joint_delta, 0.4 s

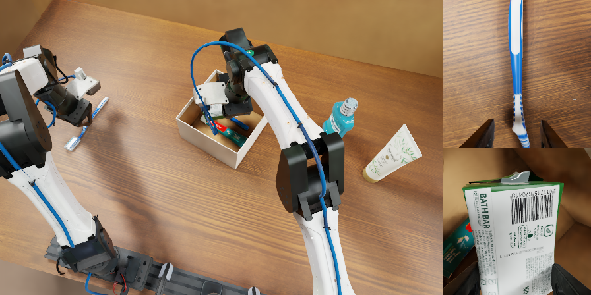R joints 36 143 134 -65 -6 -82, 439 82 92, 16 24 -96, 86 44 25, 53. L joints 35 116 76 -44 7 47, 326 462 33, 16 -3 -99, -18 -98 0, 36. Camera -17 -22 823, 41 11 -90, 27 -96 1

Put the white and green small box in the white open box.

R499519458544502499487 L496520485535501506501
